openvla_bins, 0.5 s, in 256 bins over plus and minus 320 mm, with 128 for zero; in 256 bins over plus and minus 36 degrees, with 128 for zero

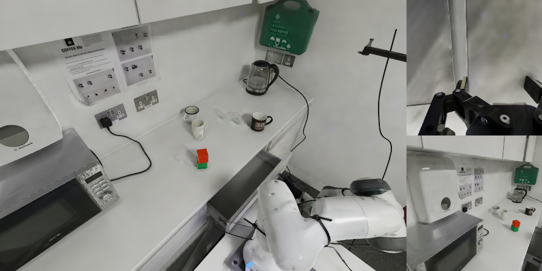R 440 258 1153, -69 -59 42, 10 -65 -75, 87. Camera 770, -1 -74 -67

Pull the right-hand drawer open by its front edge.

130 138 135 131 127 128 255
